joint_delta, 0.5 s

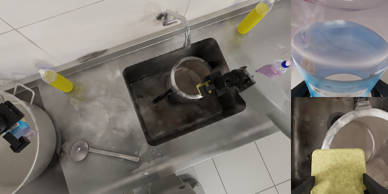R joints -6 -66 16 111 7 -20 76, 477 -340 304, 9 32 -94, 99 6 12, 53. L joints 100 71 -92 -105 -12 -33 93, 576 414 560, 22 22 -95, -43 90 11, 71. Camera 400 1 1197, 15 -6 -99, -34 -94 0

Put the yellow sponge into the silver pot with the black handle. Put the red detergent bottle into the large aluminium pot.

R363557612432614571597490 L483508488571502521501485
